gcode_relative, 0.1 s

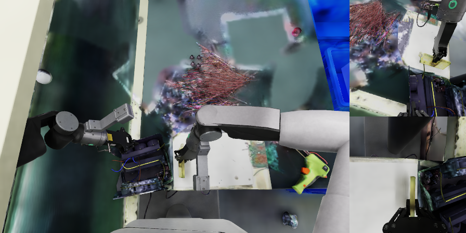R 244 -13 63, -24 25 -94, -2 97 26, 10. L 302 157 99, 2 -59 -81, -93 -30 20, 3. Camera 157 8 848, 31 1 -95, 0 -100 -1

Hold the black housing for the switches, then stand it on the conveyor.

T1 G91 G1 X-0.5 Y0.7 Z-0.3 A0.0 B0.0 C0.0 S0.0
T2 G91 G1 X0.0 Y0.0 Z0.0 A0.0 B0.0 C0.0 S0.0
